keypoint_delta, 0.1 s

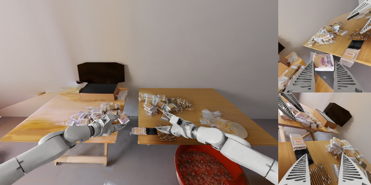R 148 543 563, -53 41 74, 53 -53 67, 103. L -120 541 564, 49 44 75, 61 44 -66, 64. Base. Camera 634, 0 50 87, 100 0 0

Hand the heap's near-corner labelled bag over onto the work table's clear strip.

R498500506496504488487494499 L507500505495495503522505485
